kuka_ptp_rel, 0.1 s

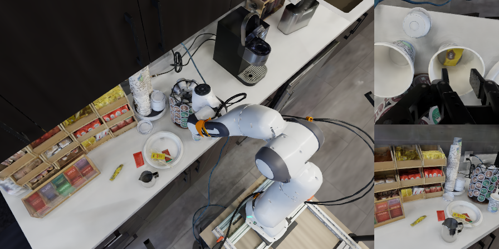R joints 5 4 -8 -134 -1 138 -12, 506 -33 154, -2 -1 -100, -16 99 -1, 35. Camera 100 388 1344, 34 -28 -90, -63 -77 0

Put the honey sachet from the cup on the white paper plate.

PTP_REL {A1 -0.07, A2 0.95, A3 0.09, A4 -0.30, A5 0.21, A6 1.38, A7 -0.15}
GRIP(34.2)
